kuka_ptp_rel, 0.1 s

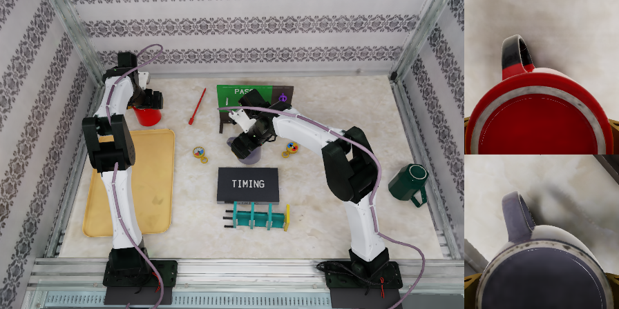R joints 37 122 96 -42 -4 -8, 392 -1 71, 27 27 -92, 71 -70 0, 82. L joints 6 138 122 -53 2 6, 553 361 69, 37 2 -93, 0 -100 -2, 83. Camera -185 17 963, 51 3 -86, 1 -100 -3

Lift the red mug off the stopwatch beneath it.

R: GRIP(74.7)
L: PTP_REL {A1 0.01, A2 -0.06, A3 -0.12, A4 0.12, A5 0.01, A6 0.01}
L: GRIP(76.7)
